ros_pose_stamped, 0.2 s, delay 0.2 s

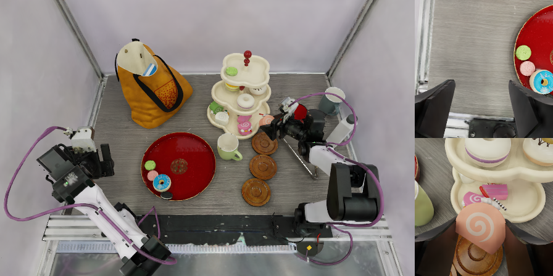R 364 -204 142, 68 68 -26, 71 -70 2, 54. L 163 378 213, 76 7 -64, 9 -100 0, 71. Camera -176 13 961, 50 2 -87, 1 -100 -2
right_pose: {position: {x: 0.3638, y: -0.2038, z: 0.1422}, orientation: {x: -0.729, y: -0.312, z: -0.564, w: 0.228}}
right_gripper: {position: 0.0537}
left_pose: {position: {x: 0.1632, y: 0.3782, z: 0.2131}, orientation: {x: -0.906, y: -0.041, z: -0.422, w: 0.017}}
left_gripper: {position: 0.0715}

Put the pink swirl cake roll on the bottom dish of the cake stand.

right_pose: {position: {x: 0.4223, y: -0.2364, z: 0.1363}, orientation: {x: -0.694, y: -0.189, z: -0.675, w: 0.164}}
right_gripper: {position: 0.0361}
left_pose: {position: {x: 0.1632, y: 0.3782, z: 0.2132}, orientation: {x: -0.906, y: -0.041, z: -0.422, w: 0.017}}
left_gripper: {position: 0.0717}
